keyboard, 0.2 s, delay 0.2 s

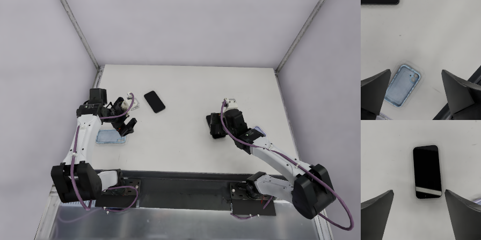R 189 831 446, -18 61 77, 98 11 15, 90. L -241 790 436, 52 77 38, 54 5 -84, 90. Camera 949, 0 87 49, 100 0 0

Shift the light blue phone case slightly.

R> d2 f10 w4 q1 l1 L> a17 f11 w2 e3 j4
